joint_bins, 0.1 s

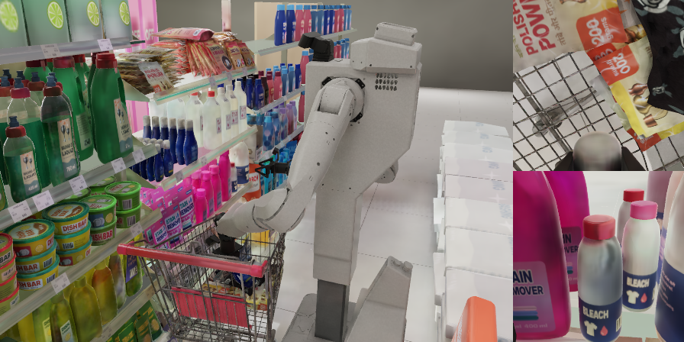R joints 24 -15 -13 101 -18 8 19, 503 -364 -480, 98 17 -2, 17 -98 -1, 89. L joints 6 60 -49 -102 78 54 -21, 354 308 -655, 3 -12 -99, -34 -93 11, 23. Camera -331 1674 301, 36 -87 -34, -92 -38 0

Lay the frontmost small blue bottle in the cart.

126 128 128 126 128 128 128 253 132 123 122 137 138 125 120 0
